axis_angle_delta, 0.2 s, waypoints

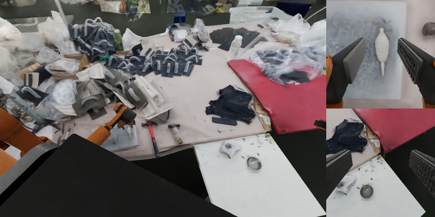R 620 -392 443, 74 1 -67, 2 -100 1, 72. L 457 489 78, 23 20 -95, 65 -76 0, 44. Base. Head 27 50. Camera 51 26 942, 58 29 -77, 44 -90 -1

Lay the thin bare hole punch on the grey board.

right position: 0.0 0.0 0.0
left position: 0.2 0.0 1.9; rotation: -0.07 -0.98 0.16 0.3; gripper: 4.7
base: 0.0 0.0 0.0
head: -0.1 0.0
